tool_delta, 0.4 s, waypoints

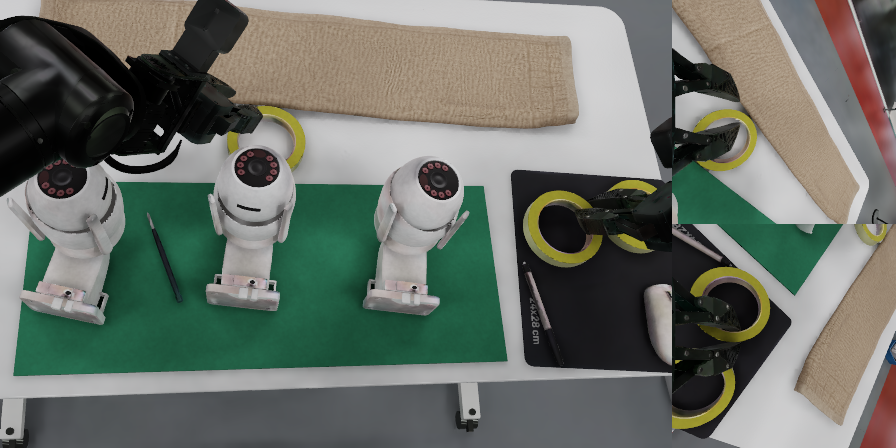R 472 821 352, -29 88 38, 79 0 61, 16. L -16 789 465, 39 77 50, 79 1 -62, 33. Camera 851, 13 93 35, 99 -14 0

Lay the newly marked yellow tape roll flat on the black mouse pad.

R497501510500500500484 L497502505501501498501
